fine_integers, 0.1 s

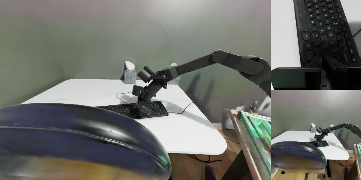R 594 64 57, 52 23 -82, 51 -85 9, 0. Camera 355 454 388, 48 -76 -44, -85 -53 0
59418,6382,5728,-28082,-8193,-9072,0

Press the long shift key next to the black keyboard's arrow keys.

59426,6375,5295,-28085,-8184,-9059,0
